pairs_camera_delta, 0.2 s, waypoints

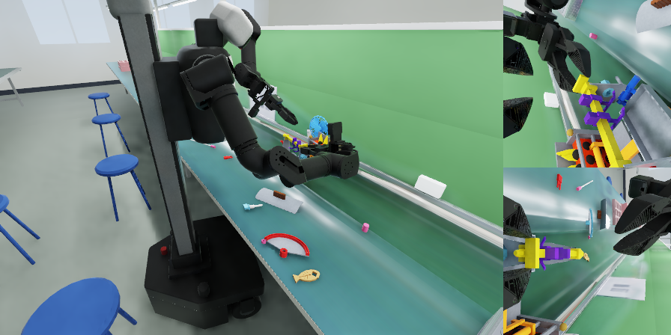R 249 -93 1072, -39 -23 89, 91 -21 35, 35. L 200 -209 1068, 69 71 -12, 45 -30 84, 25. Camera 647, 0 -86 -51

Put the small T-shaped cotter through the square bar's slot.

R: position x=+0 y=+2 z=+1 rotation rx=+0.3 ry=+0.1 rz=+0.4 grip=-11 | L: position x=+1 y=+0 z=+0 grip=-1
